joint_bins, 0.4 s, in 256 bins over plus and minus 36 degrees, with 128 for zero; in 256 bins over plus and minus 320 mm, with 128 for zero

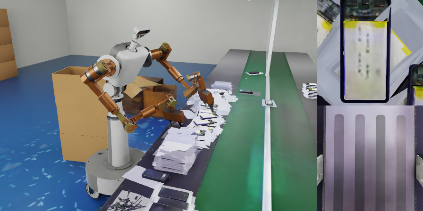R joints 156 -104 -113 -78 23 94 -36, 500 105 32, 3 42 -91, 100 -5 1, 64. L joints 7 84 -47 -91 -24 126 -106, 705 238 163, 25 25 -94, 72 -69 1, 84. Base. Camera 1341 -1644 896, -47 82 -34, 87 50 0

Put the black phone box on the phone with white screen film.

128 128 127 131 128 126 128 141 128 128 128 128 128 128 128 255 128 128 128
